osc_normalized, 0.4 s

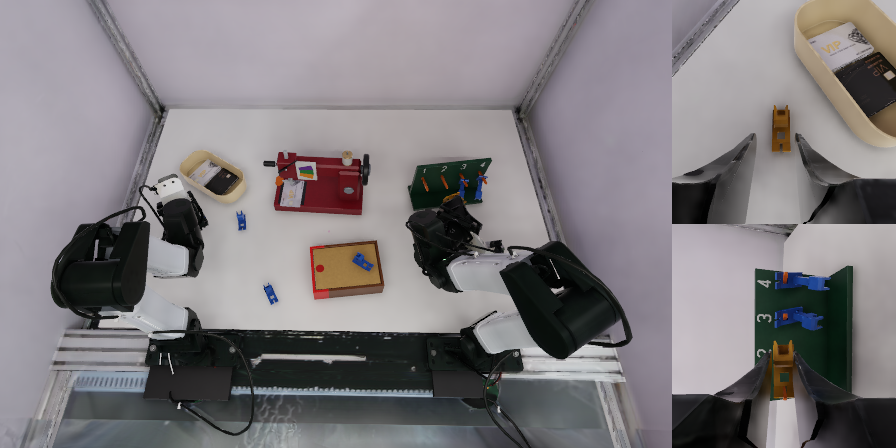R 318 -292 119, 72 -67 -18, -30 -6 -95, 14. L 334 386 54, 82 44 -35, 47 -88 -1, 31. Camera -147 -22 874, 48 2 -88, 2 -100 -1

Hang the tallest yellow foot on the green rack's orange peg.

[0.069, -0.009, -0.039, 0.023, -0.031, -0.043, 1.00, 0.000, 0.000, 0.000, 0.000, 0.000, 0.000, 0.24]
